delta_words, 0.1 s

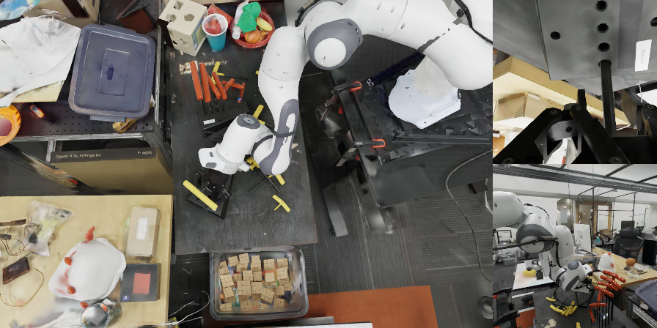R -141 1191 216, -44 70 -56, 79 1 -62, 40. Camera 1272, 0 96 28, 100 0 0

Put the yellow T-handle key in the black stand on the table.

R right 4 away 3 tipright 1 close 40
